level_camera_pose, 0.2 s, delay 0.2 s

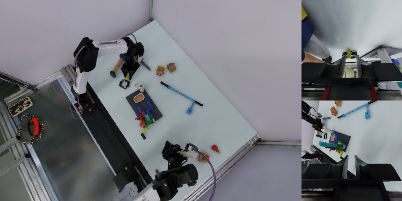R 94 764 -23, 14 58 80, 76 46 -46, 22. L -157 919 419, -3 96 -27, 84 -12 -54, 36. Camera 955, 0 97 26, 100 0 0
R524691244514558580576546454022 L461730355497596473584488446036

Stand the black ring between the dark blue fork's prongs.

R524691244514558581576546454023 L460730356495597475583490444036
